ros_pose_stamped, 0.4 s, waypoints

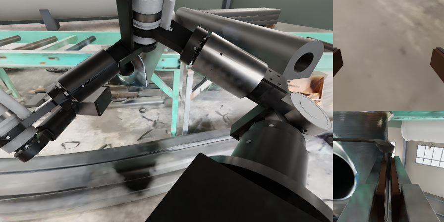R 587 -290 780, 54 -84 0, 84 54 0, 3. L 634 470 173, 74 2 -67, 1 -100 -1, 74. Base. Head -52 37. Camera 109 -46 1017, 50 -63 -60, -78 -63 1
right_pose: {position: {x: 0.5874, y: -0.2900, z: 0.7800}, orientation: {x: 0.339, y: 0.619, z: -0.341, w: 0.621}}
right_gripper: {position: 0.0030}
left_pose: {position: {x: 0.6340, y: 0.4696, z: 0.1729}, orientation: {x: -0.915, y: -0.002, z: -0.404, w: 0.009}}
left_gripper: {position: 0.0740}
base: {forward: 0.0000, left: 0.0000, turn_left: 0.000}
head: {pan: -0.903, tilt: 0.644}

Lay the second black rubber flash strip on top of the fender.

right_pose: {position: {x: 0.5869, y: -0.2859, z: 0.8370}, orientation: {x: 0.401, y: 0.671, z: -0.333, w: 0.527}}
right_gripper: {position: 0.0000}
head: {pan: -0.902, tilt: 0.643}
